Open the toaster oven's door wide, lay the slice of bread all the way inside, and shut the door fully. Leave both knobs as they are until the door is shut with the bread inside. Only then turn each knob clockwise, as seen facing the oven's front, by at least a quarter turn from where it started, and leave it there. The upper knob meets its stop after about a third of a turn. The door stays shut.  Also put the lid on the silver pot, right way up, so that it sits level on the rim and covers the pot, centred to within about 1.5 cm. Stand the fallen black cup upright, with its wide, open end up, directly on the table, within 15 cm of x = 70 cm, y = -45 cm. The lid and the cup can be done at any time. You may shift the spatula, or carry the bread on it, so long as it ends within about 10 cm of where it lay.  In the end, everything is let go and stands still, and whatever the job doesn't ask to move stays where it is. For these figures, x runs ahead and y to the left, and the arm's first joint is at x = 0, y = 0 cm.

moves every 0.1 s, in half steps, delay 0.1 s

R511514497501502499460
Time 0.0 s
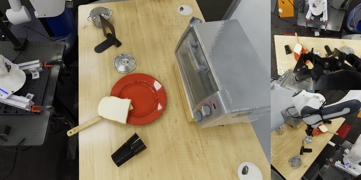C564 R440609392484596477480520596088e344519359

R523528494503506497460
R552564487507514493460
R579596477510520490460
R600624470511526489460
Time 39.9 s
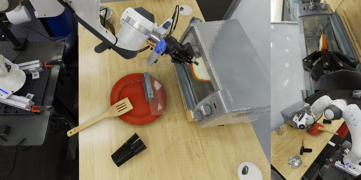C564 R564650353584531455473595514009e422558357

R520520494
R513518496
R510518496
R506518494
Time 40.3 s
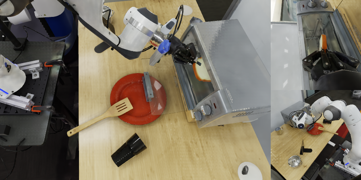C564 R566651353583532454472595515009e423560357

R506518494
R503516494
R501512496
R500508497
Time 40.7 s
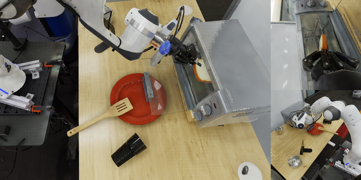C564 R567652352583532454471595515009e424562356

R499508499
R497506500
R497506500
R497506500
R497504500
R497504500501498501517
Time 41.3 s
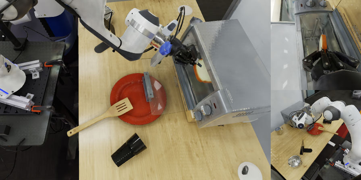C564 R567652352583533454471595516009e424562356

R496504501501498501517
R492504503500500500516
R490492504499500499507
R475472517
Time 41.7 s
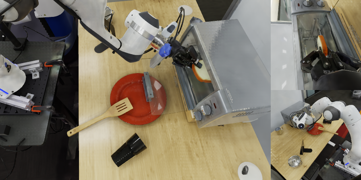C564 R566655352582535455469594516026e424562355

R459454524
R437434524
R417412519497502494500
R385406505499504493500
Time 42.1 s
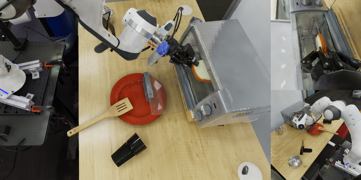C564 R563655356582537457467593516026e422559356

R359408493497506492500
R349432480507516496500
R348454474516526498500
R363470468533544504500
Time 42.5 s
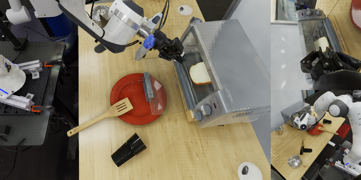C564 R548649357581539456466592520026e414547356

R380478466547558510500
R395474464557568514500
R406470464561570518500
R413468465564568521500
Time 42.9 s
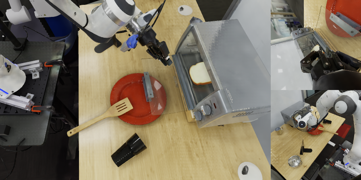C564 R532650353562558447470580552026e407540356

R415468464564568521500
R413472457564562521500
R409478453562558522500
R405486431558542521500
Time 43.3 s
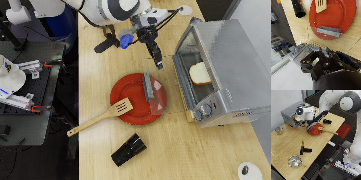C564 R522649348532585459488547588026e401535350

R402492414555530521500
R396498389552514518500
R392504373550502515500
R400508379550500507500
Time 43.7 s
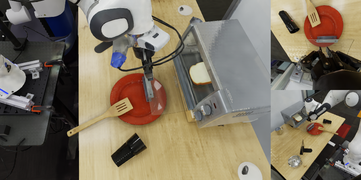C564 R511650332519597485496516599026e395532342

R410512395550504501500
R432516430554520494500
R452518458559532488500
R473522485564546484500
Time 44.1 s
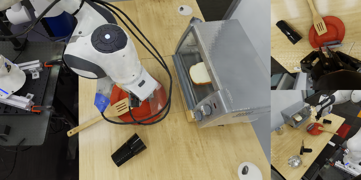C564 R502652316523596513505485599026e390531332

R490530499568554483500
R501536504571560483500
R506538506572562481500
R509538506572564481500
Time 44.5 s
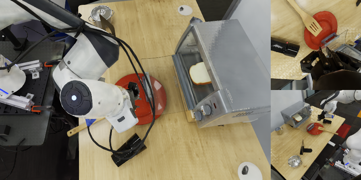C564 R502656313542583537530449581026e387534322

R510536504573564480500
R511540506569558481500
R514544506565554483500
R520558511548536488500
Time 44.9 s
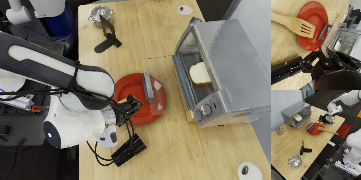C564 R504661311562564545543424549026e386540310

R528570514532522493500
R534568517518510496500
R537564520508504497500
R533548518
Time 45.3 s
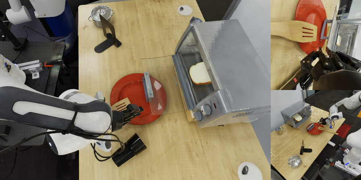C564 R506672311571554546545416529026e386551297

R526534517
R518520515
R510510513
R506506511
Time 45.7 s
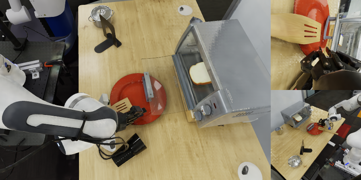C564 R508676311572553546544415528026e388557294

R503504511
R502504513
R500504514
R500504514
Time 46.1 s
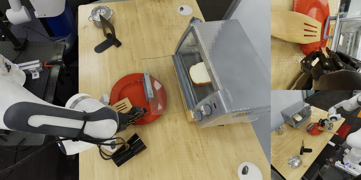C564 R509677312571553546545415529026e389557294

R499500510
R499496504
R497494500
R497492497
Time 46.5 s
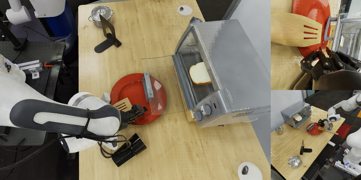C564 R509678313571554546545416529026e390557295

R496492499
R496492501
R496494504
R496496504
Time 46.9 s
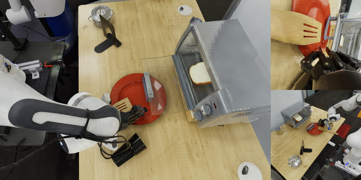C564 R509677312571554546545416530026e390557295

R494500506
R494502506
R496502504
hold
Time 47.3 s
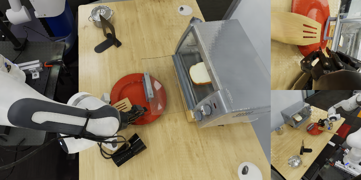C564 R509677313571553546544415529026e390557295

hold
hold
hold
hold
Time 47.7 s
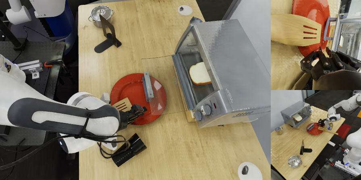C564 R509677313571553546545415529026e390556296

hold
hold
R500500500500500500474
R500500500500500500474
R500500500500500500478
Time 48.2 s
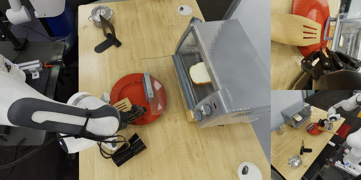C564 R509677313571553546545415529013e390556296

R500500500500500500487
hold
hold
hold
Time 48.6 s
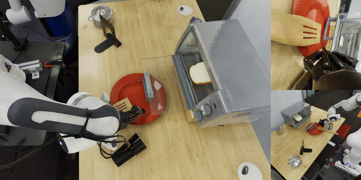C564 R509677313571553546545415529000e390556296

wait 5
R506500500
R511500503
R527500504
R544500507
R557498505
R564498504
R555478501
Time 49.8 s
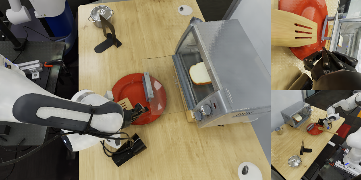C564 R514675315571553547545415528000e392556297

R542460497
R544430495
R544406495
R552384501
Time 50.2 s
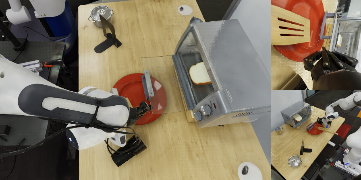C564 R517671315570554547546416528000e394555300

R558372507
R568370511
R576374514
R591384516
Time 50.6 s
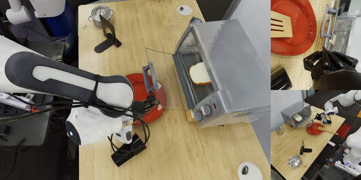C564 R523655315570554546546416529000e393547307

R601394518
R610410516
R616424513
R620440512
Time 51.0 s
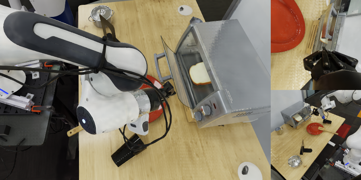C564 R536640319570555546546416529000e396544314

R623454509
R615478503
R607500499
R592520492
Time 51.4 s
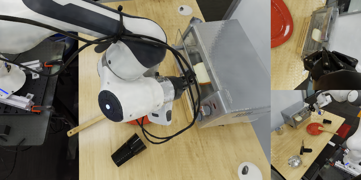C564 R549630322570555546546416530000e402546318

R578532487
R564536484
R554536485
R547534484
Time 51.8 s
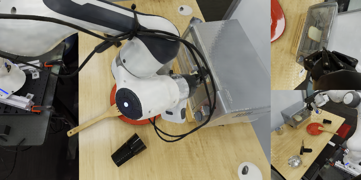C564 R558629323570554546545416530000e408551319

R542532486
R535532484
R530530484
R517528483
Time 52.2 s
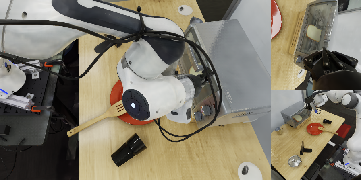C564 R561630324570554547545416529000e410554319

R508528483
R496520482
R484510479
R449506475
R415502475
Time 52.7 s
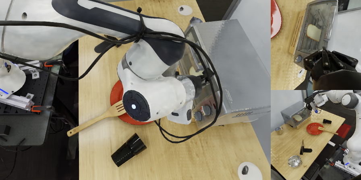C564 R561630323571554546545416529000e409553319

R399510463503502497500
R398518450503506494500
R426536421507516487500
R455550397510524482500
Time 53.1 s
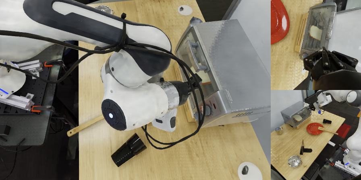C564 R549629315574550545544414524000e402548315

R482556390508528480500
R501556394508528480500
R512550419506522483500
R519540440504518487500
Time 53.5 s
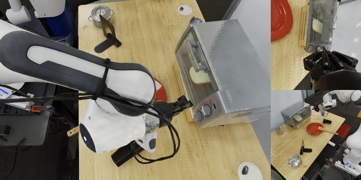C564 R544634301582542538539409514000e398549309

R522528460501514490500
R522518472500510492500
R520514477499508493500
R515514479499506496500
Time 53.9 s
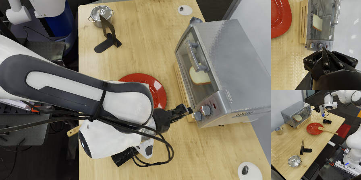C564 R545636299584539537537408512000e398552306

R514516477499506496500
R513518476497506497500
R511518480500506497500
R507516487
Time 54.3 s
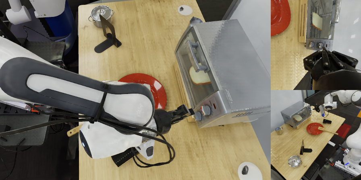C564 R546636297585539535537408512000e398553305

R506512494
R503504500
hold
R500496503
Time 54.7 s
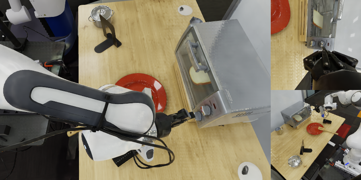C564 R547638296586537534536407511000e398556303

R497496503
R496498501
R496500501
R496500501
R503504506499498501533
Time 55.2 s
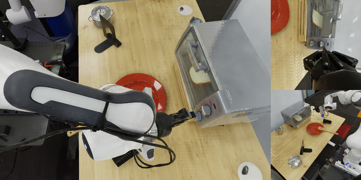C564 R548638296586537534536407511000e399556303

R511508508499498501533
R527518515499498501529
R541526521497498503520
R547530518499500501511
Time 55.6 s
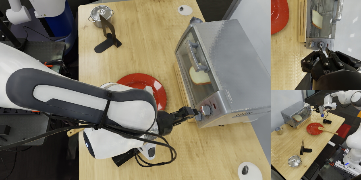C564 R549638297586537534536407511026e400557303

R547532515
R542530508
R540528503
R535524498
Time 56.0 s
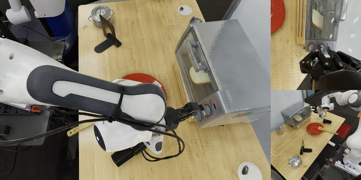C564 R554641301586537534536407512033e404560305

R533522498
R527520498
R521520498
R516518498
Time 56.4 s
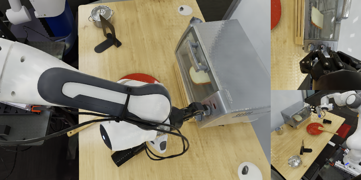C564 R558642302587537533535407511033e406563305

R511516497
R508516497
R507516496
R507514499
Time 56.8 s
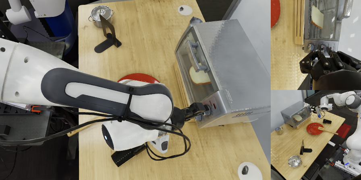C564 R558643301587537534535407512033e407564305

R506508500
R503504500
hold
hold
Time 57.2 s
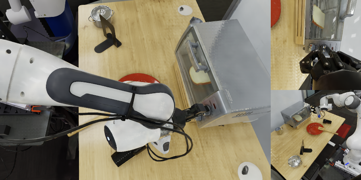C564 R559644301586538534536408512033e408565306

R497498500500498500467
R499498501500498500467
R497498503500498500471
R497498503500498500480
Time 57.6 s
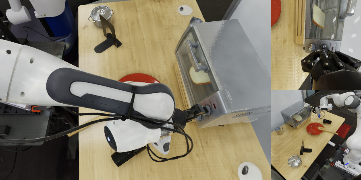C564 R559644301586538534536408512012e408565306

R497500503500500500488
R497500503500500500488
R497500503500500500488
R497500503
R497500503
R497500503
R497500503
R497500503
R497500503
R497500503510504504490
R497500503520508508490
R497500503548520519490
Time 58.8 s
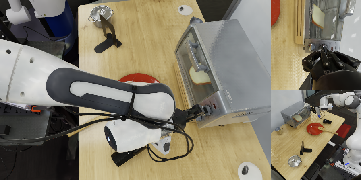C564 R559644301586538534537408509012e408565306

R497500503572530529490
R497500503591540536490
R497500503601544540490
R497500503606546543490
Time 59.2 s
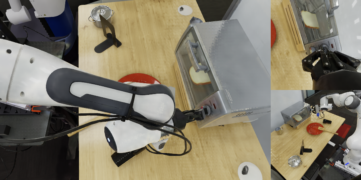C564 R559644301586537534549420465013e409565306

R497500503608548544490
R497500503609548546490
R497500503609548546490
R497500503608548544490
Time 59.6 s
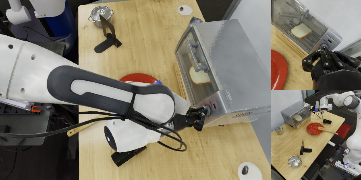C564 R559644301586538534549457424013e409564307

R499500501606546543490
R499500501594540536490
R499500501581536532490
R499500501560526522490
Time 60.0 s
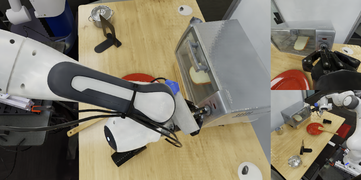C564 R559644301586538534533510406012e409563309

R500500500543518517490
R501500501527512510490
R501500501516506507490
R501500501509504503490
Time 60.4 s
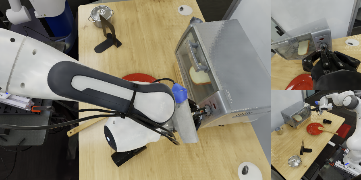C564 R559644301586538534522532408012e410563309

hold
hold
R500500500504502501521
R500498500504502501521
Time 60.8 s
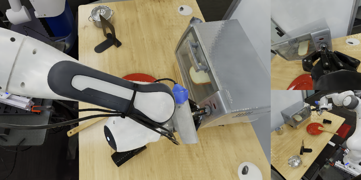C564 R559644301586538534521533408012e410563309

R490494496504502501521
R480488494503502500511
R469486489487494493500
R459486488473486487500
